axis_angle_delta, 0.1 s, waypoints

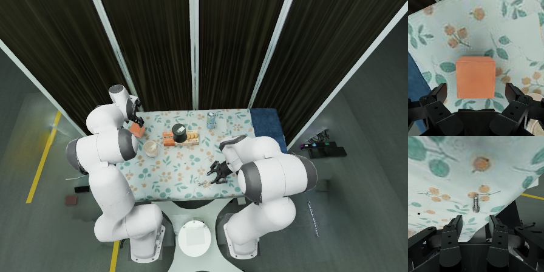R 254 -96 72, -21 68 -70, -95 -30 0, 40. L 599 367 105, 0 0 -100, -35 -93 0, 85. Camera -106 -23 1238, 47 -3 -88, -3 -100 2

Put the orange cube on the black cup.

right position: 0.0 0.0 0.0; rotation: -0.55 0.26 0.79 0.6; gripper: 4.1
left position: -0.1 0.1 -0.6; rotation: 0.13 -0.17 0.98 0.6
